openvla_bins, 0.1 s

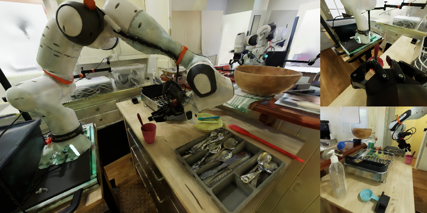R -37 47 563, -83 32 45, 29 -45 85, 37. Camera 426, -5 -90 -44

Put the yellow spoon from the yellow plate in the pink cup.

139 125 129 125 131 119 112
